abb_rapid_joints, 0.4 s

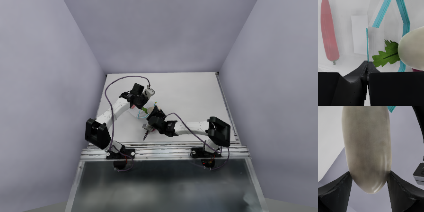R joints 71 94 57 -2 44 -92, 267 33 178, 84 31 -46, 19 62 76, 52. L joints -28 87 72 -44 2 19, 318 148 148, 42 -27 -87, -70 -71 -13, 1. Camera -152 13 951, 50 1 -87, -1 -100 -2
T_ROB_R: MoveAbsJ [71.2,93.9,56.9,-1.9,44.2,-91.6], vmax, fine, tool0;
T_ROB_R: g_MoveTo 51.5;
T_ROB_L: MoveAbsJ [-27.5,87.3,71.8,-44.5,2.0,18.7], vmax, fine, tool0;
T_ROB_L: g_MoveTo 1.3;

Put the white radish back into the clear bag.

T_ROB_R: MoveAbsJ [69.0,98.7,66.8,-9.7,38.3,-82.7], vmax, fine, tool0;
T_ROB_R: g_MoveTo 37.6;
T_ROB_L: MoveAbsJ [-27.4,87.4,72.0,-44.8,3.3,18.8], vmax, fine, tool0;
T_ROB_L: g_MoveTo 0.0;
